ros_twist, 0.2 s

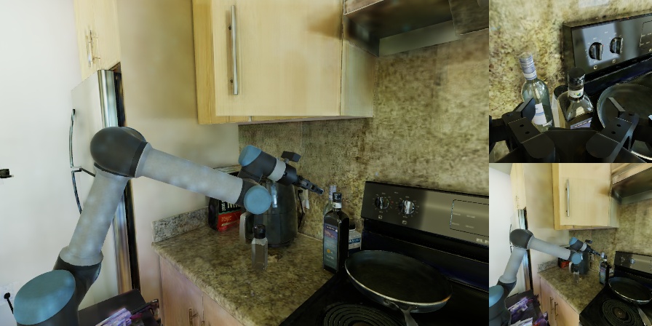R 802 -132 327, 84 -26 -48, -29 -96 0, 85. Camera 126 -727 545, 53 84 -13, 84 -54 -2

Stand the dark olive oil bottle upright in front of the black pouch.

twist: {linear: {x: 0.006, y: -0.001, z: 0.001}, angular: {x: -0.01, y: -0.03, z: 0.01}}
gripper: {position: 0.085}
